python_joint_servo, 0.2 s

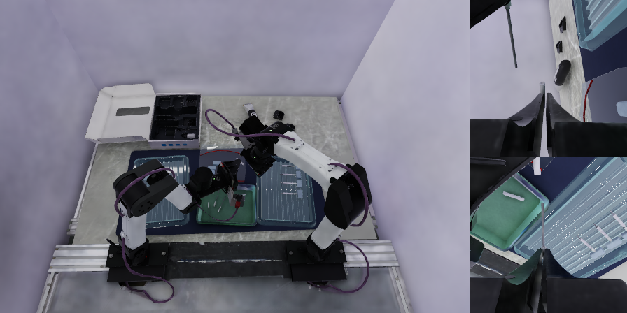R joints 37 95 81 -63 -1 0, 248 -108 147, 17 15 -97, 62 -79 -1, 4. L joints -50 111 31 70 12 89, 306 -42 114, 48 -86 -14, -11 10 -99, 4. Camera -177 2 965, 52 -3 -86, -2 -100 3
right.servo_j([0.649, 1.666, 1.411, -1.094, -0.011, -0.002])
right.gripper.move(0.004)
left.servo_j([-0.874, 1.929, 0.549, 1.230, 0.212, 1.557])
left.gripper.move(0.004)

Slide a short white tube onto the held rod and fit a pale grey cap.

right.servo_j([0.649, 1.663, 1.414, -1.105, -0.012, -0.003])
right.gripper.move(0.000)
left.servo_j([-0.878, 1.913, 0.559, 1.278, 0.248, 1.572])
left.gripper.move(0.000)
